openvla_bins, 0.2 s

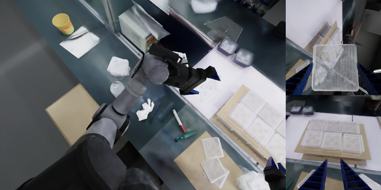R 506 255 472, 51 -44 74, 78 60 -19, 32. L 280 -38 536, 88 16 44, 46 -49 -74, 101. Camera 751, 0 -28 -96

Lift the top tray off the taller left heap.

128 128 128 128 128 128 78 135 130 125 126 133 129 222
